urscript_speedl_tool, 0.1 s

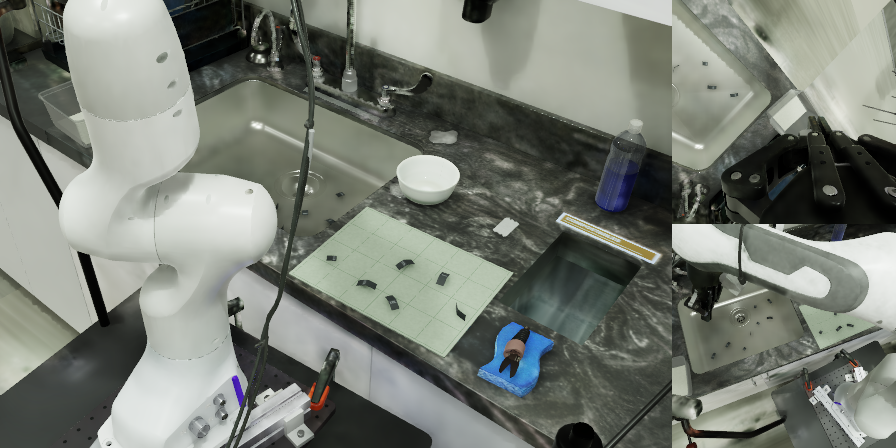R -279 410 1187, -47 88 2, -88 -46 -16, 6. Camera 830, 1 63 78, 100 -1 0

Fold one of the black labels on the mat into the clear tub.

speedl(in_tool([-0.174, 0.017, 0.209, 0.20, 0.15, 0.71]), a=5)
rq_move(254)
